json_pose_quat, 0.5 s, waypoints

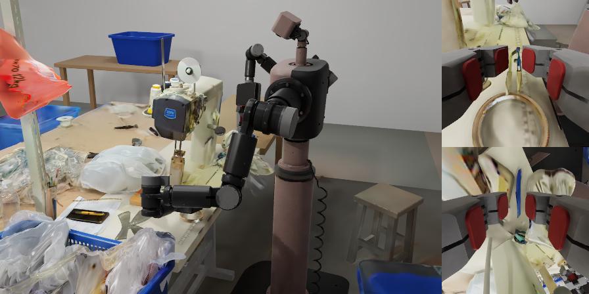R 355 -417 93, -7 37 -93, -84 48 25, 32. L 308 245 56, 4 -95 -30, -100 -4 -3, 19. Camera -372 1719 847, 35 -87 -34, -93 -37 0
{"right": {"position": [0.355, -0.417, 0.093], "rotation": [0.060, -0.477, 0.858, 0.180], "gripper": 0.032}, "left": {"position": [0.308, 0.245, 0.056], "rotation": [0.402, 0.576, -0.565, 0.433], "gripper": 0.019}}

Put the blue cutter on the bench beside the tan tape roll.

{"right": {"position": [0.353, -0.403, 0.058], "gripper": 0.028}, "left": {"position": [0.311, 0.325, 0.039], "rotation": [0.333, 0.653, -0.478, 0.484]}}
